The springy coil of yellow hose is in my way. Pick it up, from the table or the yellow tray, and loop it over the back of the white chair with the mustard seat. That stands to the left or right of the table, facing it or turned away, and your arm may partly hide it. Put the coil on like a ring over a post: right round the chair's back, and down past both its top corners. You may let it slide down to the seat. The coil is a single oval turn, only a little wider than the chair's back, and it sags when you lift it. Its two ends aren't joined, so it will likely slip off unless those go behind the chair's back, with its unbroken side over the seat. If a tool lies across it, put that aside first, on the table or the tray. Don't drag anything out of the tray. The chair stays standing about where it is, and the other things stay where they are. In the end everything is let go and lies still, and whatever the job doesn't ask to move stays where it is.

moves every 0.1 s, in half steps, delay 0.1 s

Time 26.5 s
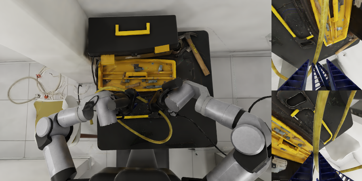C584 R509743256464593489449470419013e581639228 L496736261535592518525472593043e412693228

R500500502
hold
hold
hold
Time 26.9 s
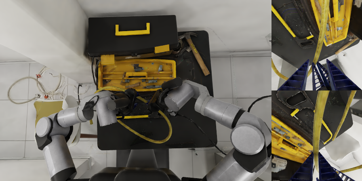C584 R509743256464593489449470419013e580639229 L496736261536592518525472593043e412692228

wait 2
L504506502502508502500
L506514504504514504500
L508522505506520504500
L510524505510524505500
L506516504506514504500
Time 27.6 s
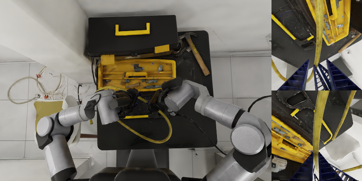C584 R509743256464593489449470420013e580639229 L498740262535592518539468587043e413693228

L506514504502508502500
L506516506504508502500
L506518504504508502500
L504514502502508502500
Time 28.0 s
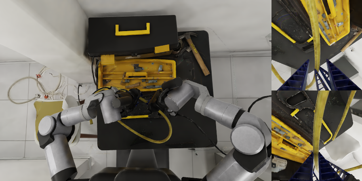C584 R509743256464593489449470419013e580639229 L499742262535592518545466583043e414694228

L504514502
L504514502
L504514502
L504514502
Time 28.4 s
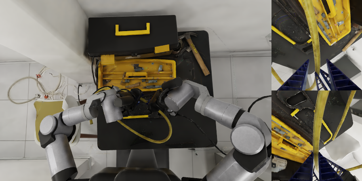C584 R509743256464593489449470419013e580639229 L500745263535592518546466582043e414694228

L502510502500500500460
L500504500500500500460
L498502500500500500472
L500502500500500500488
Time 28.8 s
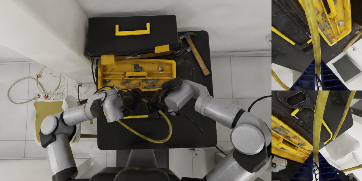C584 R509743256464593489449471419013e580639229 L500746263535592518546466582013e415695228

L500502500500500500488
L500502500500500500488
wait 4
R498500500500500500525
R498500500500500500525
R500500500500500500519
hold
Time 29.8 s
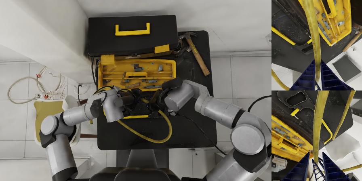C584 R509743256464593489448471420036e581639228 L500746263535592518546466582013e415695228

hold
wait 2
R514474501
R530448504
R520458504
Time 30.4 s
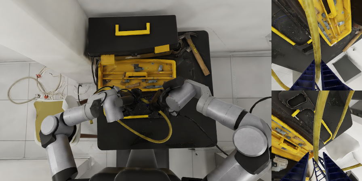C584 R511740256464593489448470420037e582638227 L500746263535592518546466582013e415695228

R524464500 L496494500494500502490
R534460495 L492490501490500505490
R534458499 L494486504492500505490
R522472496 L496488502494500502490
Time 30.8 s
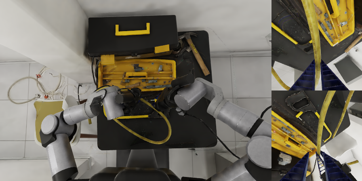C584 R518730257464593489448471420037e588635221 L499745262533594512548472583013e416693229

R520478499 L496490502496500502490
R520482497 L496492504496500504490
R518484499 L498492502496500502490
R514488497 L498492502496498502490
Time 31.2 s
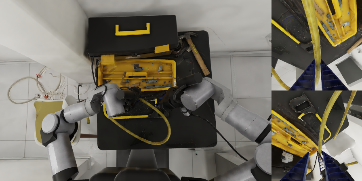C584 R522727256464593489448471420037e591634218 L498744262531595509548476584013e418692231

R510490497 L496494502
R510490497 L500492502498500500490
R510490497 L498494502
R508492497 L498494504498500502490
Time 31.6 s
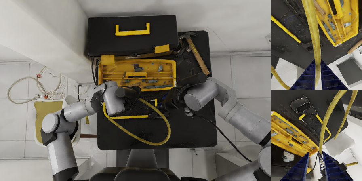C584 R524725256464593489448471420037e593633216 L498743262530595507548478585013e418691232

R508492497 L498494502e501482508
R506494498 L500496500e498484506
R502498498 L496498502
hold
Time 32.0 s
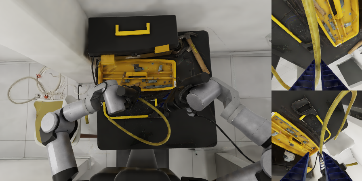C584 R525724256464593490448471420037e594633215 L497742262529596506548480585013e418689232

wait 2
L474502496498490500490
L447504490498480500490
L433508483498478500490
L432508479500478500490
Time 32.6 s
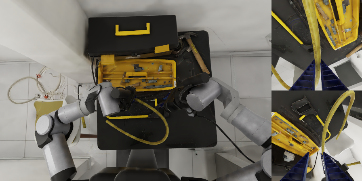C584 R525724256464593489448471420037e594633215 L489743261528596509538481590013e410689228

L434508481500478500490
L434508481498478500490
L433508483498476500490
L432508481500476500490
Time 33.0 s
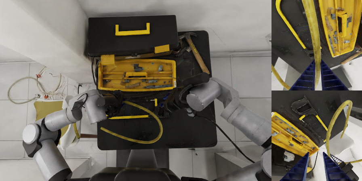C584 R525724256464593489448471420037e594633215 L474744257526596513522481596013e398689220

L457506485500486500490
L455506487500486500490
L441506486500478500490
L428510481498474502490e453494441
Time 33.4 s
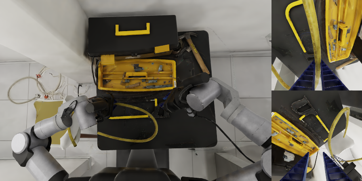C584 R525724256464593489448471420037e594633215 L463745255523596517508481598013e390687212

L457506485498486500490e473500462
L455506485498486500490
L441506484500478500490
L428510479498474500490
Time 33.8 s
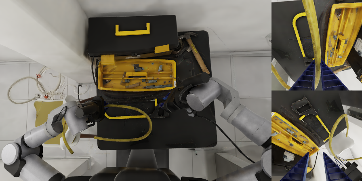C584 R525724256464593489448471420037e594633215 L454746252521596519497481598013e383685204

L455506485498486500490
L455506485498484500490
L443506484500478500490
L428510479498474502490
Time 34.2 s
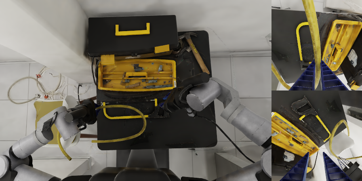C584 R525724256464593489448471420037e594633215 L440747249517596522480482596013e377678192

L459506485498486500490e487480461
L459506485498484500490e489478461
L443508484500476498490
L434510481498476500490
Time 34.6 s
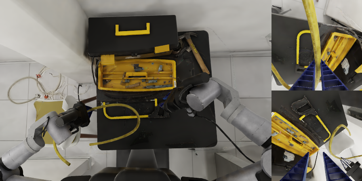C584 R525724256464593489448471420037e594633215 L430748247515596524466482592013e373669183

L434510479496474500490
L430508479498470500490
L438510481498474502490
L441510482498474500490e496544440
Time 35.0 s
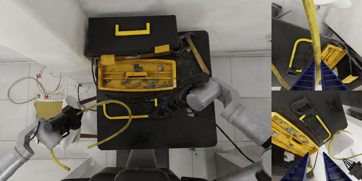C584 R525724256464593489448471420037e594633215 L418749244510596525451483586013e372660174

L435508485500470498490e499558434
L447506488500474500490
L447506486498474500490
L437506485500470498490
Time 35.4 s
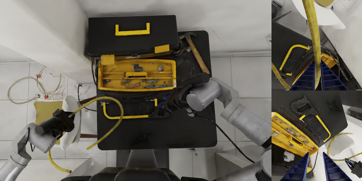C584 R525724256464593489448471420037e594633215 L407751241506596526436483575013e372667164

L445508486500476500490
L445506486498476500490
L435506483498470500490
L445506484500474500490e510524469
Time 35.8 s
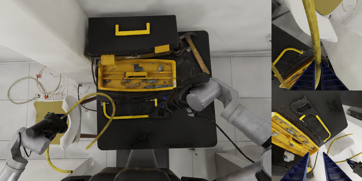C584 R525724256464593489448471420037e594633215 L393752237500596526421484559013e374672155

L447506486500474500490e510526471
L437506485500470498490
L447504490500476500490
L447508486498474500490
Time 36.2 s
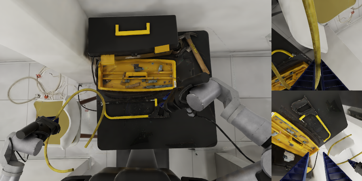C584 R525724256464593489448471420037e594633215 L382753235496596526412484544013e376675150

L437508483498470498490
L443506484500476500490
L447510486500476500490
L437514483500470498490
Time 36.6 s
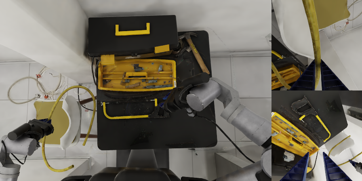C584 R525724256464593489448471420037e594633215 L373754232492597525406485529013e376677148

L451512486498478500490e506518494
L457524489498480500490e504524498
L453536491500478498490
L455554487500480498490
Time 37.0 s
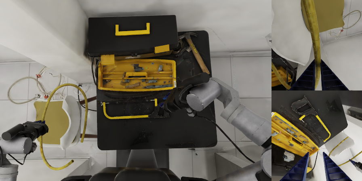C584 R525724256464593489448471420037e594633215 L362758230488597522402485513013e377680147

L465564491500486500490
L481546493500492500490
L488546497
L490560499
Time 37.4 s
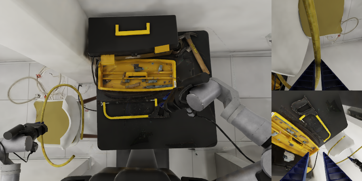C584 R525724256464593489448471420037e594633215 L356769229486597522401485505013e378686149

L492564495498498498490
L492564497e513546511
L490568501e517552513
L494568498
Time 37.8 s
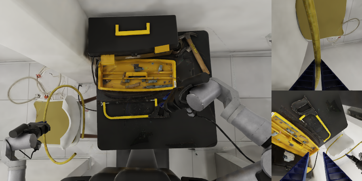C584 R525724256464593489448471420037e594633215 L354783228487597521401485504013e380693151

L492566501
L490570501
L492566499
L490560499
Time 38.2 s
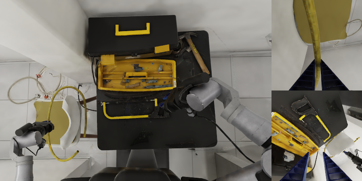C584 R525724256464593489448471420037e594633215 L352795228487597521401485504013e383700154

L490554499
L492546499
L494536498e515528513
L496522500e513520507
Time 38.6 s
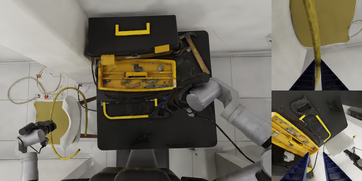C584 R525724256464593489448471420037e594633215 L350806228487597521401485505013e385706159

L496518500
L494518502
L498520498
L500516500
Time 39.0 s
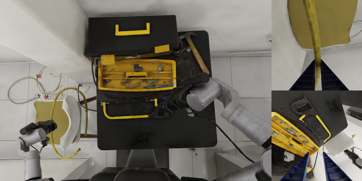C584 R525724256464593489448471420037e594633215 L349809228486597521401485504013e387709160

L500514500
L500514500
L500514500
L500512500
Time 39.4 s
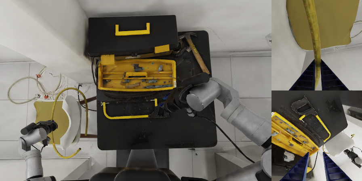C584 R525724256464593489448471420037e594633215 L349811228486597521401485504013e388710162

L500506500
hold
hold
hold
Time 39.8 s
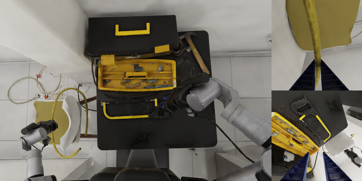C584 R525724256464593489448471420037e594633215 L349812228487597521401485504013e388710162

L500502502502500500535
L500502502500500500534
L500500498500500500526
L500500498500500500507
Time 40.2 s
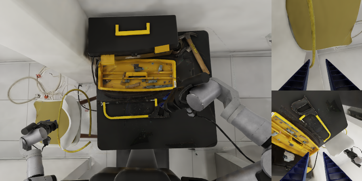C584 R525724256464593489448471420037e594633215 L349813228487597521401486504045e388711163

hold
hold
hold
L496476500
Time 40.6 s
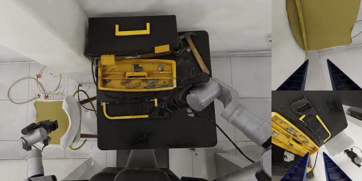C584 R525724256464593489448471420037e594633215 L349813228487597521401486504046e387709162

L492452501
L488424503
L488410501
L484400501
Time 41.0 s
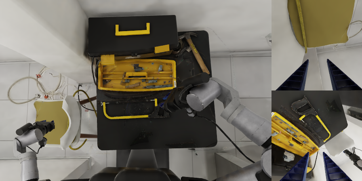C584 R525724256464593489448471420037e594633215 L347799228487597521401486504046e384703158

L484396501
L486398501e486460477
L486402503e489468483
L488420503
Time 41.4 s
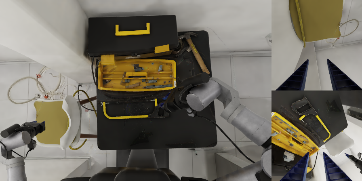C584 R525724256464593489448471420037e594633215 L344778228487597521401486504046e380694154

L488436501
L496468498
L498488500
hold
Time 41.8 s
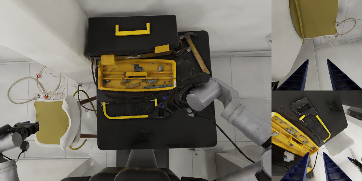C584 R525724256464593489448471420037e594633215 L343770228487597521401485504046e379690152

hold
hold
hold
hold
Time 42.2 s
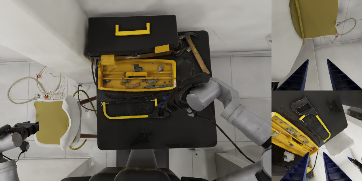C584 R525724256464593489448471420037e594633215 L343770228487597521401486504046e379690152

hold
hold
hold
hold
